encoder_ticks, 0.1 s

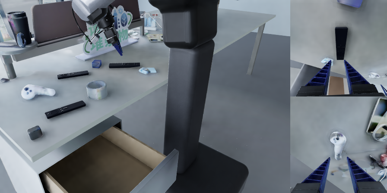R joints -9 -77 13 -95 -74 78 -132, 284 -484 360, 2 2 -100, 80 -60 0, 51. L joints -58 30 -48 -78 76 89 -3, 328 36 343, -24 -23 -94, 69 -72 0, 40. Camera -506 823 754, 55 -66 -51, -76 -65 0
1943,1168,2196,966,1208,2935,549,51,1393,2390,1500,1166,2913,3064,2010,40

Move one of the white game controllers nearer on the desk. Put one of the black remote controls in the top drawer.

1933,1177,2207,988,1217,2935,538,52,1385,2378,1497,1181,2908,3062,2009,41
